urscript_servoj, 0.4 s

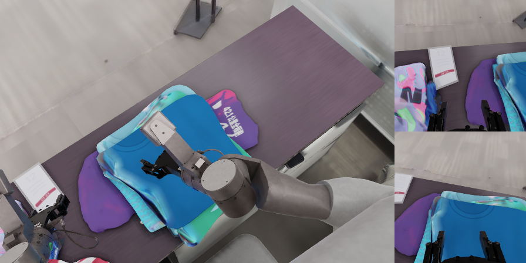R joints 4 21 -43 -116 47 45 -51, 428 -55 176, 75 16 -64, 21 -98 0, 56. L joints -23 53 46 -114 -93 34 48, 466 194 171, 62 -18 -76, -12 -98 14, 56. Camera 125 59 943, 34 -26 -90, -61 -79 0
servoj([0.0744, 0.3742, -0.7446, -2.0229, 0.8149, 0.7814, -0.8868]) # right
rq_move(51) # right
servoj([-0.4078, 0.9171, 0.8023, -1.9848, -1.6203, 0.5911, 0.8354]) # left
rq_move(52) # left

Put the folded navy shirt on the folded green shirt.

halt
